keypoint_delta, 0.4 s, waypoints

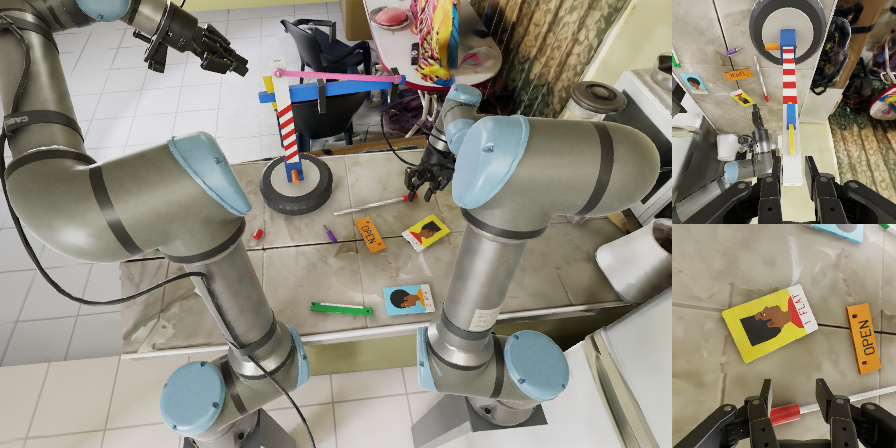R 213 878 681, -24 94 -25, -94 -28 -17, 48. L -219 507 763, 72 68 12, -17 1 99, 27. Camera 945, -2 83 56, 100 3 0

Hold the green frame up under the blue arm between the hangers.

R534511513457486459458480535 L500500500501500496499500505
